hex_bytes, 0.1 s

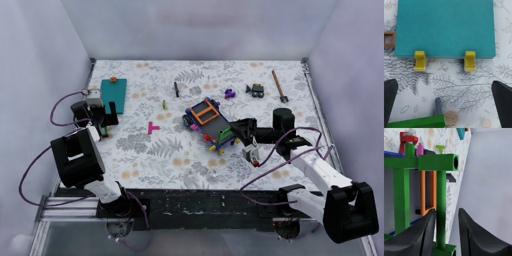R 143 765 447, -95 26 19, -20 -94 29, 22. L -392 872 580, -4 49 87, 100 1 5, 91. Camera 937, -1 86 50, 100 1 0

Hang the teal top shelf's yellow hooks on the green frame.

7FC7FF804800800800BCD8147EC80981381980C004
